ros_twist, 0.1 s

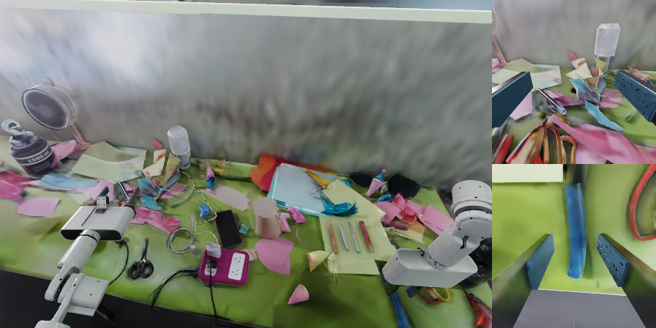R 303 -422 51, 0 0 -100, -6 -100 0, 48. L 579 412 146, 99 0 -13, 0 -100 -1, 94. Base. Camera 56 -1 730, 75 0 -66, 0 -100 0

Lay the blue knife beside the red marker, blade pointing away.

right_twist: {linear: {x: -0.001, y: -0.014, z: -0.048}, angular: {x: 0.00, y: 0.00, z: -0.07}}
right_gripper: {position: 0.045}
left_twist: {linear: {x: 0.000, y: 0.000, z: 0.000}, angular: {x: 0.00, y: 0.00, z: 0.00}}
left_gripper: {position: 0.094}
cmd_vel: {linear: {x: 0.000, y: 0.000}, angular: {z: 0.00}}
